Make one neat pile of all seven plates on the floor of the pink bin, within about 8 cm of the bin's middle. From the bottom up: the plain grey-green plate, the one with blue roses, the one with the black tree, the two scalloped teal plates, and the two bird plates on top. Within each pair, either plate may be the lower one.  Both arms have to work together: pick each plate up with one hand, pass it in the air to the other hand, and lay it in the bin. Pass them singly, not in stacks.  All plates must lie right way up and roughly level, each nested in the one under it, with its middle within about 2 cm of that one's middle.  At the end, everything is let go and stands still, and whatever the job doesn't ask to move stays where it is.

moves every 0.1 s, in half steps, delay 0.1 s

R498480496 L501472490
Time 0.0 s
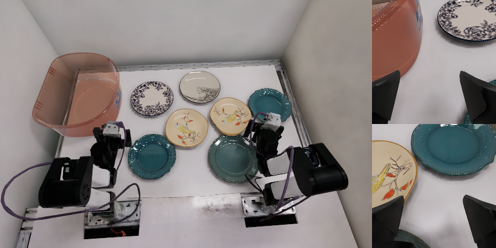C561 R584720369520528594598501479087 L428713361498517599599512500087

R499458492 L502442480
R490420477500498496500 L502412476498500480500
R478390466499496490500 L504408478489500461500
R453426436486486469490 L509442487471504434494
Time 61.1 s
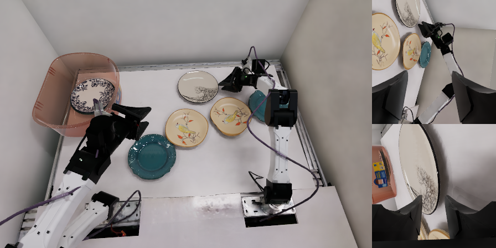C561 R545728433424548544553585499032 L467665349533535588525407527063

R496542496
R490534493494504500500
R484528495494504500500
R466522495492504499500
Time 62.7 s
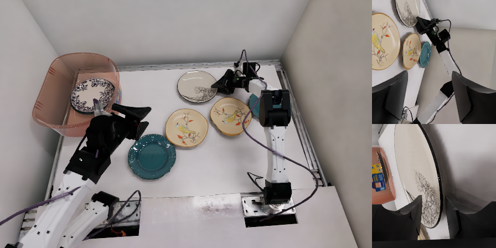C561 R537732434424549544552585496032 L467665349533535588525407527063

R498504500
R498504498
R498504496
R498504496
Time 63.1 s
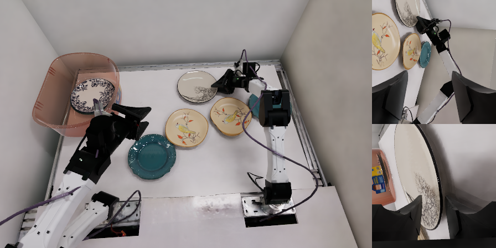C561 R537732434425549544553585496032 L467665349533535588525407527063

R498504496
R498504496
R498504496
R498504496
R500504496
R498506496500498500492
R496510498500498500492
R496510498500498500470
R498506498500498500476
R500502500500500500485
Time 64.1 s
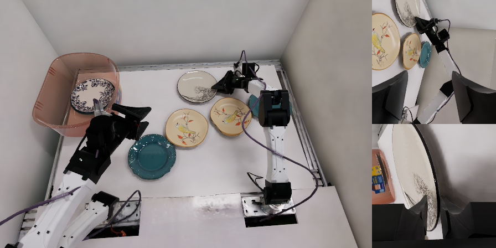C561 R536733434424548543551586495007 L467665349533535588525407527063

R502504500502500496494
R502506500502500494495
R502506500502500494495
R502494500504500496495
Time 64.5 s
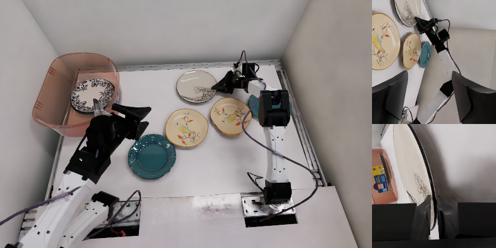C561 R536733434423548543550586495006 L467665349533535588525407527063

R500482500504498498495
R496452502504498506495
R494420504505498512495
R492384505505498516495
R492346505506498523495
R493310508510498527496
R493278508512498533497
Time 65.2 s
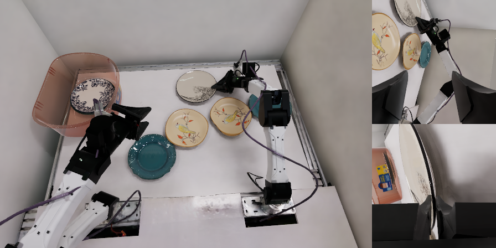C561 R535729433422546543548588492004 L467665349533535588525407527063

R490258497513498535497
R485238485517498537497
R474240444521498536497
R469256411522498532497
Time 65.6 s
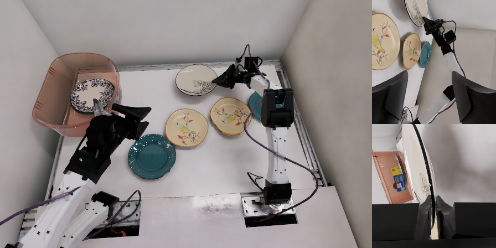C561 R535715432422543546542590487004 L467665349533535588525407527063

R459284375522498526497
R446306360525500518497
R441324353525504514497
R445336353525508512497
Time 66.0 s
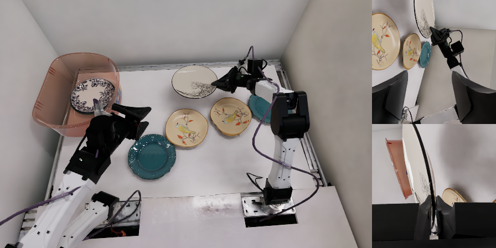C561 R529701409422543546540590484004 L467665349533535588525407527063

R452342362527512510497
R458348366527516510497
R463358383525516512497
R466368395523516514497
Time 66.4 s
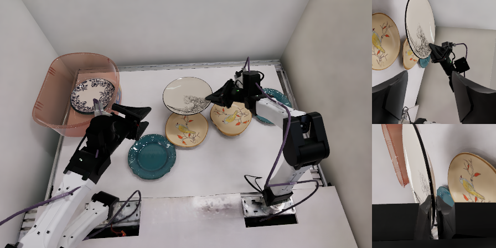C561 R522691383426545549544589486004 L467665349533535588525407527063

R475386430519514515497
R485406457515514515497
R495420486511512517497
R498428502511510517497
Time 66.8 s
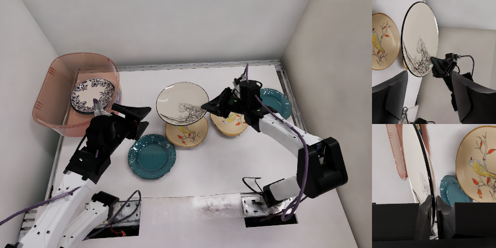C561 R519686372428545553546588487004 L467665349533535588525407527063

R499428508513508519497
R496420506514504521497
R492416505516502523497
R492414505516502523497
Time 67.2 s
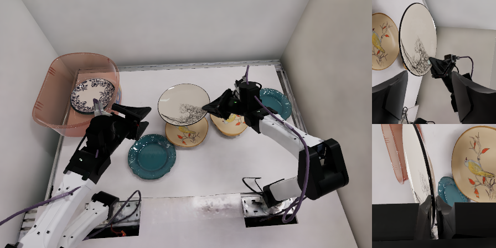C561 R519687372431547554546587484004 L467665349533535588525407527063

R492418505518500521497
R492428505517498517497
R491448507515498513497
R491470507509496509497
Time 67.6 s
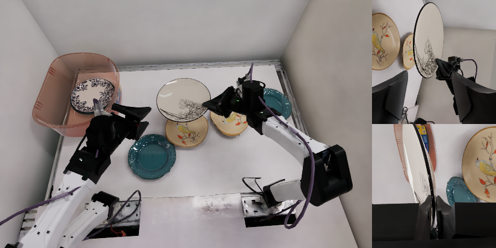C561 R519679372428539557540591488004 L467665349533535588525407527063

R493484508506498504497
R495490508
R498496506
R500498506
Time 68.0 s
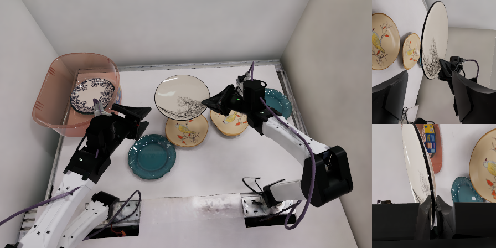C561 R518677372426536557538592490004 L467665349533535588525407527063

R500500506
R500500506
R500500506
R500504504
R500508502
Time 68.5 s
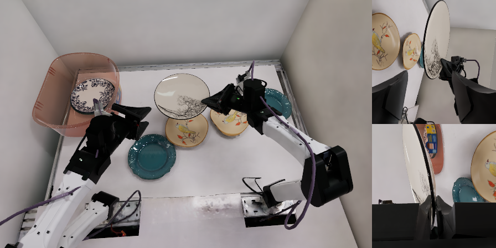C561 R518675373426535558537592491004 L467665349533535588525407527063

R500510502
R502508502
R502506500
hold
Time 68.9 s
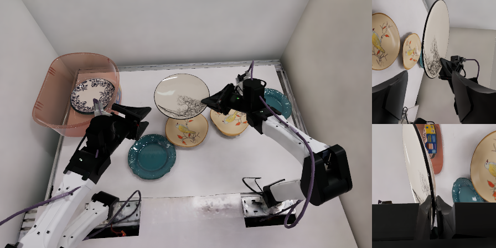C561 R518676373426536557537592490004 L467665349533535588525407527063

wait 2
L506504504
L511508509
L530520522
L546530534498500498500
L557542544
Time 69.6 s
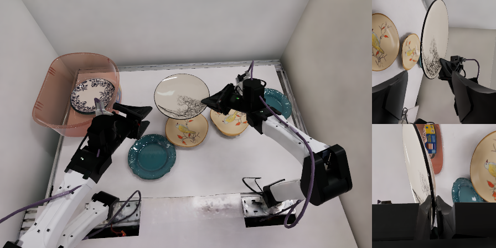C561 R518676373426536557538592491004 L470665351534534587526407526063

L552550550496496496500
L543548547500494496500
L535548543502492496500
L524540532502492496500
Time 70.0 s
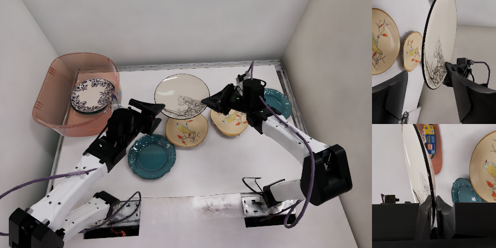C561 R518677373427536558538592490004 L478672359535537586527408529063

L516538523500494496500
L507532513500494496460
L502526504498496496460
L500526498496496498460
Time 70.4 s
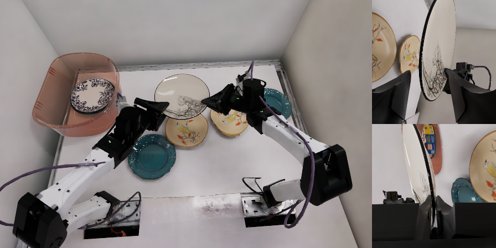C561 R518677373427536558538592490004 L481674362533535588526407527026

L500526494496498498474
L500522494496498498478
L504516494498500496491
R500504496 L504512494
